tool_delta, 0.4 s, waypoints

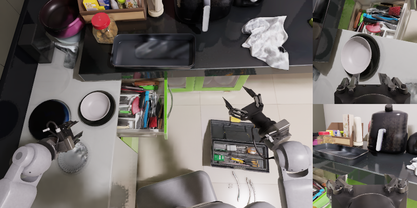R 221 812 347, -45 25 86, 88 -3 47, 88. L -410 880 245, 6 83 55, 28 52 -81, 44. Camera 1004, -9 93 36, 100 10 0

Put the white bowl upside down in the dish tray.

L515497530492498527490
